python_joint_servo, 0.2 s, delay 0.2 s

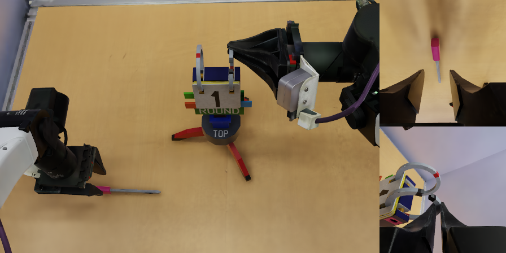R joints 21 99 72 31 -69 -62, 387 6 309, -1 100 1, 41 -1 91, 8. L joints 2 89 58 -59 0 -87, 258 280 60, 0 0 -100, 100 -2 0, 39. Camera 2 -2 854, 43 12 -90, 6 -99 -10
right.servo_j([0.368, 1.732, 1.261, 0.549, -1.205, -1.077])
right.gripper.move(0.008)
left.servo_j([0.035, 1.549, 1.015, -1.037, 0.002, -1.512])
left.gripper.move(0.039)

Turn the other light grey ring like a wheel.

right.servo_j([0.343, 1.802, 1.384, 0.490, -1.235, -0.563])
right.gripper.move(0.000)
left.servo_j([0.035, 1.549, 1.016, -1.037, 0.002, -1.512])
left.gripper.move(0.040)
